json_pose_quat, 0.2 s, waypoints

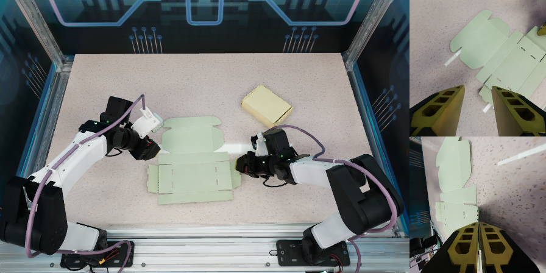R 263 -108 25, 28 65 -70, 3 -74 -67, 1. L 302 166 110, 33 -42 -84, -73 -68 5, 44. Camera -163 7 951, 50 -1 -86, -1 -100 0
{"right": {"position": [0.263, -0.108, 0.025], "rotation": [0.360, -0.922, 0.037, -0.140], "gripper": 0.001}, "left": {"position": [0.302, 0.166, 0.110], "rotation": [0.134, 0.883, -0.376, 0.246], "gripper": 0.044}}

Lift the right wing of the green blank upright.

{"right": {"position": [0.283, -0.105, 0.039], "rotation": [0.369, -0.904, 0.041, -0.213], "gripper": 0.000}, "left": {"position": [0.334, 0.164, 0.098], "rotation": [0.241, 0.932, -0.214, 0.166], "gripper": 0.047}}
